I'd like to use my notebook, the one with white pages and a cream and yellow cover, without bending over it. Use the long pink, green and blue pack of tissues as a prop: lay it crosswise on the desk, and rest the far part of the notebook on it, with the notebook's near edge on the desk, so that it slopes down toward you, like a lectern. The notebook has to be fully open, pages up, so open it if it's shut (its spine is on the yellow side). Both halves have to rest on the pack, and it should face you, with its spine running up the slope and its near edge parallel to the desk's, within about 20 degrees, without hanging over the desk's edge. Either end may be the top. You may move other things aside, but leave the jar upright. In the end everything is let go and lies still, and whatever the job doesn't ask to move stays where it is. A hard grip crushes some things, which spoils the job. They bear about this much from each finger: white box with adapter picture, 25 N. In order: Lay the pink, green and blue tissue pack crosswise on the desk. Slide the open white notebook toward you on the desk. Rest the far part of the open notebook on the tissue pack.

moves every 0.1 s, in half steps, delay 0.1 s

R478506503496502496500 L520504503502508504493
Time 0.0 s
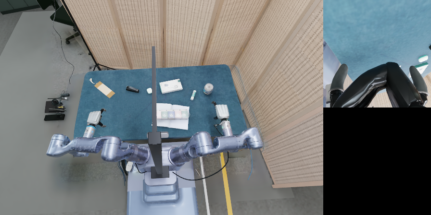C563 R592777386457583534483455588098e611703309 L394781372557579523495475597101e377695303

R456512506492504492500 L538508506505518510493
R435516511488506493500 L556512509507526512491
R431520513486508491500 L558514511507526514494
R443516509490504496500 L546510508503520510500
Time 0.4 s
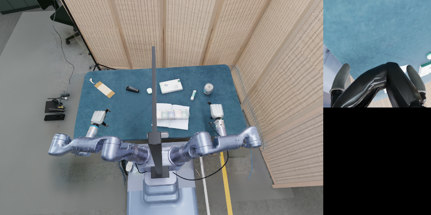C563 R582780387466589530483463591098e610706311 L403783373553583519511471595090e378698305

R443514509490504496500 L546510508504520508494
R437518509489506489500 L552512509505524512494
R437514509492506496500 L548512506505522510500
R441516509490506496500 L548512506505522510494
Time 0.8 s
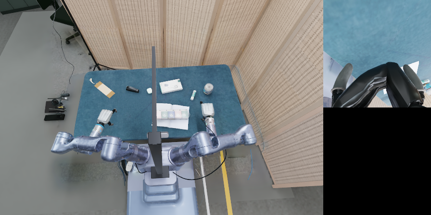C563 R570783389472593525484470594098e607713317 L412785375549586514527469591084e378701309

R437518511488508491500 L550514508505524512494
R437514509490506496500 L548510506503520510500
R440516507490506496500 L546510506505520510494
R435518511488506491500 L554512507505524512494
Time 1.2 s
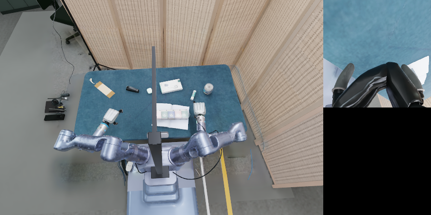C563 R560786390481596519486479597098e600723325 L420787376544589511542469585075e379703313

R435514509490504496500 L548512506505522510500
R438514507490506496500 L548510508505522510494
R435518509489508489500 L552514509505524514494
R438516507490504494500 L548510506503522510500
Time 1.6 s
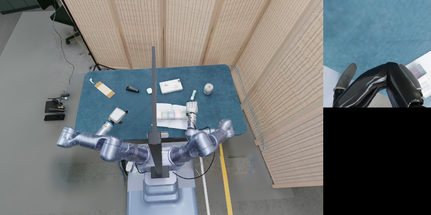C563 R547789393489599512489487599098e588733333 L430789378536593508558470576066e381705317

R440516507490506494500 L548510506503522510494
R437518509489508489500 L552512509505524514494
R436516505490504494500 L546510506505522510500
R438516503492504494500 L550510507505522510494
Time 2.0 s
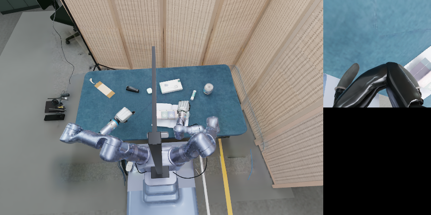C563 R535792394495600506492494599098e572740339 L439791379531595506571473565060e383706323

R440518503490506492500 L554514509507524514494
R444514499492502496500 L548510506505520510500
R458510494e451494522 L542506506504518508494
R466510492e457490520 L536508508503518510494
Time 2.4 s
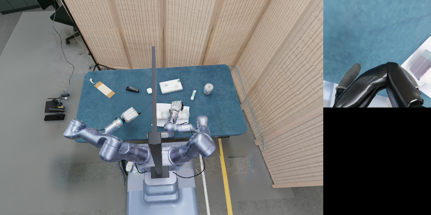C563 R525795394499600502495498600098e558742343 L449794381523597506582478553050e387707329

R468510492496500498500 L536506508504518508500
R474508495 L530506507504514506500
R484504497 L520504505504508504500
R486504495e479488513 L516502503504506504500
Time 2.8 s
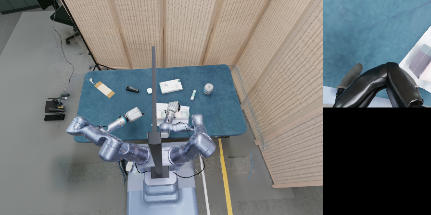C563 R521796394499600500495500600098e553741345 L453795382519598506587480546048e389707332

R486506495e477486517 L514502503502506504500
R488504497 L516502503502508502500
R490502496 L516502503502508502500
R488504493 L514502503502506504500
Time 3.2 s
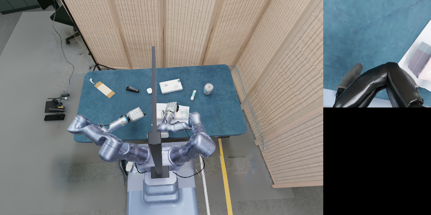C563 R518797393500600500495500600098e549739347 L456796382517598507589482541048e390707334

R486504495e479488511 L512502503502506504500
R490504498e479484515 L510500502
L506500502
hold
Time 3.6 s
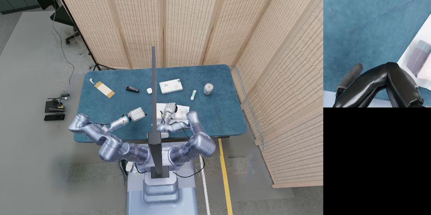C563 R516798392499600500495500600098e547738348 L457796382516598507590483539048e391707335

hold
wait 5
R500520500
R500540500
R496550496
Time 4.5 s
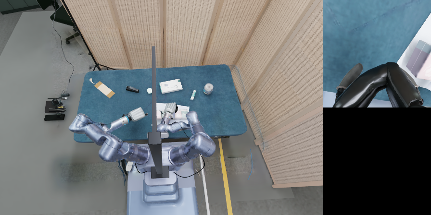C563 R517801393500600500496500600098e546739348 L457796382516598507590483539048e391707335

R496548496e480502497
R496528498500500500460e484496503
R496508498498498498460
R496500498500498500471
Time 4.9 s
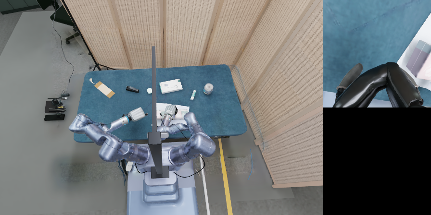C563 R517807393500600500496500600067e544739347 L457796382516598507590483539048e391707335

R496500498500498500483
R496502498500500500483
R496502498500500500483
R498500498
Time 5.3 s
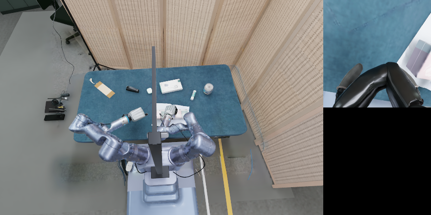C563 R517807392500600500496500600067e544739347 L457796382516598507590483539048e391707335

hold
R498482500
R500462500
R502454530 L526508501
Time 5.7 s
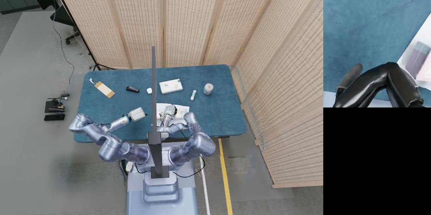C563 R516804391500600499495501600067e544738348 L458796382516598507590483539048e391708336

R505458558e504452536 L552514503
R502474544e498460530 L544510496
R500488548 L548512496
R501498560 L558518501
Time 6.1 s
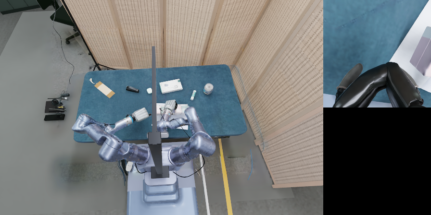C563 R516800400500600499495501600067e544732353 L465798384515599508591483539048e394712337

R502494574502500500490 L572518498
R500496572 L572520496
R498498574500498500490e491470518 L574520498
R498496570e487470515 L570520498
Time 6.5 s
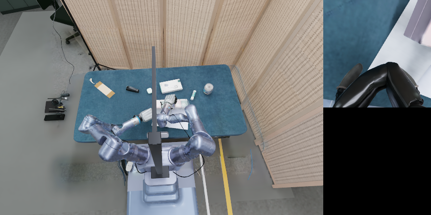C563 R516800415500600500495500600067e544728355 L479802384515599508591483539048e399720339

R499494556 L570520498
R498496544 L572522498
R500496540 L570520498
R499496524 L566520497
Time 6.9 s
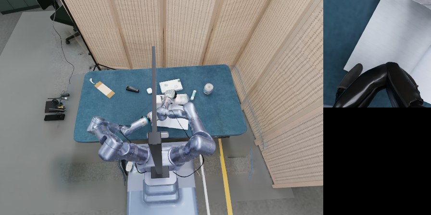C563 R516799425500600500494500600067e541725356 L492806384515599508591483539048e406727340

R500498508 L558518501
L552516499
L534510498
Re496486506 L526510499
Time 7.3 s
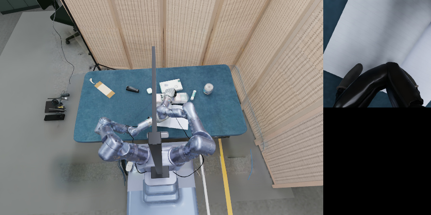C563 R516799425500600500494500600067e541725357 L502809385516598507591483539048e413733341

Re496484508 L522510503
R502496504 L522510501
L520508499
L516506501
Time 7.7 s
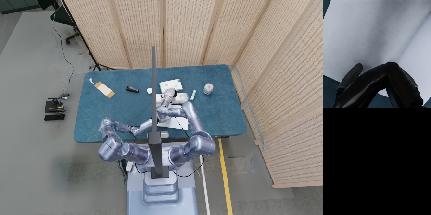C563 R516799426500600500494500600067e540723357 L506811385516598507591483539048e417735342

L512504501
L506508500
L502512500
L502514500
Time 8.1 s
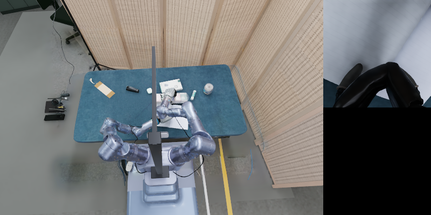C563 R516799426500600500494500600067e540723357 L507812386516598507590482539048e419736342

L500510498
Re498490504 L498510496
Re498490504 L496508494e506496506
L496508494e506494506
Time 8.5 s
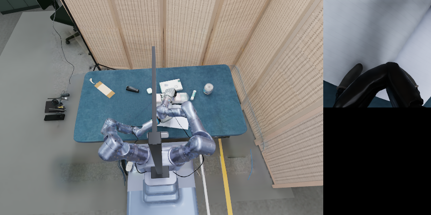C563 R516799426500600500494500600067e539723358 L508812386517598508590481539048e420736342

L496508494
L498508494
L496508494
L496508494
L496508494
L496508494
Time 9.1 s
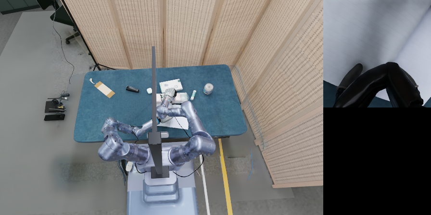C563 R516799426500600500494500600067e539722358 L508812386517598508590481539048e421736342

L496508494
L498508496
L498508496
L496506496
L501506478498506502500
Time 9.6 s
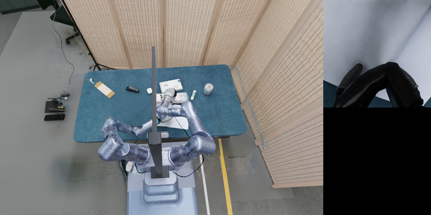C563 R516799426500600500494500600067e539722358 L508812386517598508590481539048e420736342

L506506462498510502500
L513508441498516502500
L516508429498518502500
L516508425496520502500
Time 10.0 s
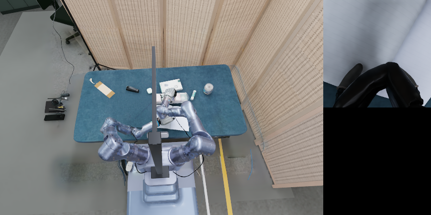C563 R516799426500600500494500600067e539722358 L510812378517598508593482531048e420735342

L516508425496520500500
R500518500 L511496442496516502500
R500534500 L508486456496512502500
R496548494 L506484460498518502500
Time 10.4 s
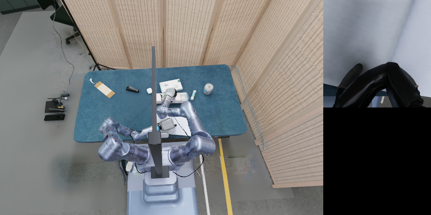C563 R517803426500600501495499600067e537724356 L513811365517599502597483519048e419733344

R494552494 L504482462502524500500
R496542494e481514487 L504486458504532500500
R496528494e484506493 L504490458504536502500
R496514498498496500525 L504494464506536502500
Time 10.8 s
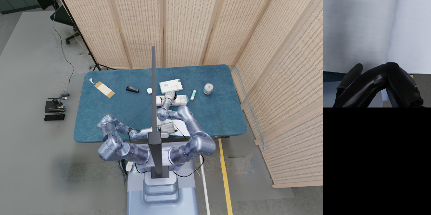C563 R517809426500600501495499600067e535728354 L513810356516599498599484501048e420729347

R498508496498498500525 L504496468504534500500
R498504496500500500514 L506496468504534500500
R500504496500500500505 L508496468506534500500
R498474496 L507496470504530500500
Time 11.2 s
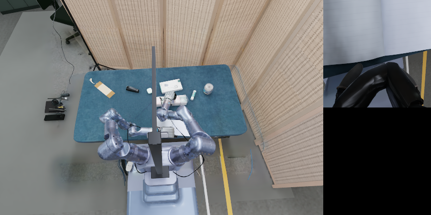C563 R516809426500600501494499600080e535726355 L513810349514599495597486478048e425724353

R498446496 L507496474504524500500
R509442476492496500500 L507496486504514498500
R513460449482490497500e548436532 L504496494502506498500
R512484459484494497500e529458519 L504496498
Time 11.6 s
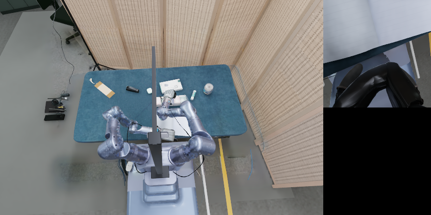C563 R515801420500600493488507599080e541719359 L514811346512599496594487468048e429721355

R514492461488494497500 L504494500
R505500438484488499500 L504494500
R512502428480488497500 L504496500
R517506437484492495492 L502496500
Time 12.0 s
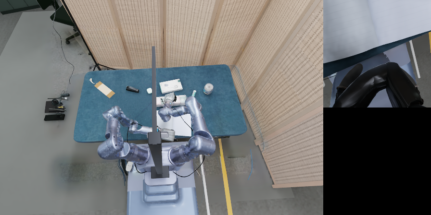C563 R517799409503599483481517597080e546714361 L514810345513599495594487468048e429721355

R513512445490494498492
R508516452492496498500
R508512462494496500500
R503508472
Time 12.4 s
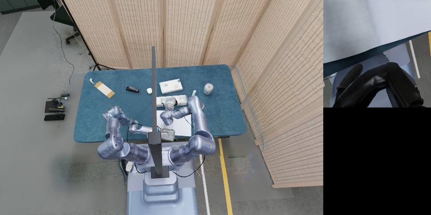C563 R518802400505597478477523595079e549713362 L514810346513599496594486468047e429721355

R505514486
R502518498
R500522496
R498518494
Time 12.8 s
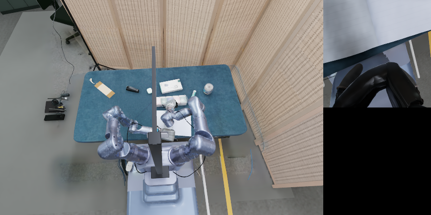C563 R519804399505597477477523595079e549715361 L514810346513599496594486467047e429721355

R500516496
R500518496
R500518496
R500516494
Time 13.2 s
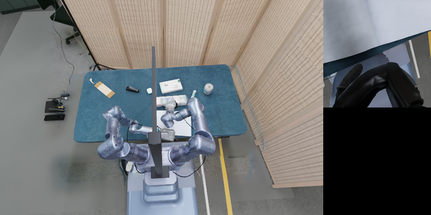C563 R519807398505597477477523595079e549717360 L514810346513599496594486467047e429721355

R500508496
R500504496
R498504498
R498504498
R498502496
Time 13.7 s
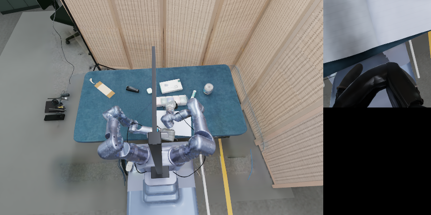C563 R519808398505597477477524594079e548718360 L514810346513599496594486467047e429722355

R500502498
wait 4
R486508503498500498500 L506508502498492500500
R474518507 L512514503498484500500
R474524499 L508524500498488500500
R488528491 L502528500
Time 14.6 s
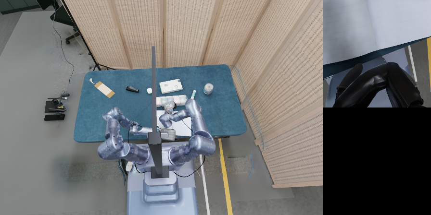C563 R516812398506597476478525594079e545720359 L516813347514599496595486474047e429724353

R497516488 L499520510
R499508484 L499510512
R501502486 L499504512
R501500486 L499504512
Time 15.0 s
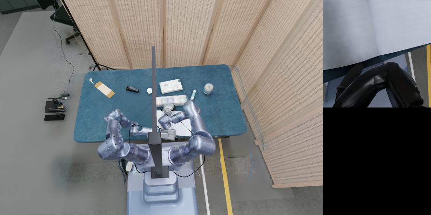C563 R515813396506597476477524594079e544721358 L516814349514599496596485474047e430726353

R501500488 L500504508
R502500492 L500504506
R500494494 L498504504
R500486494 L498504504
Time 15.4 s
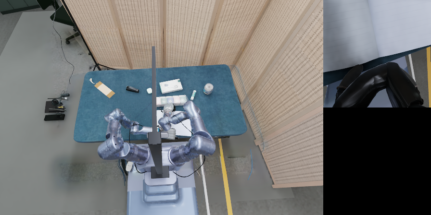C563 R515812395506597477477524594079e545721359 L516814349514599496595485474047e430726353

R500470492 L498504506
R498464492 L498504506
R498470492 L496502506
R499478490 L496502506
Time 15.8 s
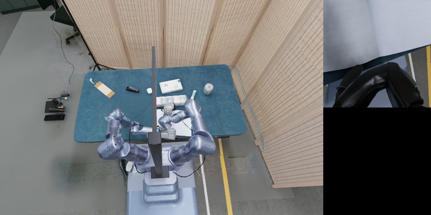C563 R515806395506597477477523595079e545718360 L516814349514599496595485473047e431726353

R499480490 L498502506
R499484490 L498502504
R499488490 L498502504
R499490488
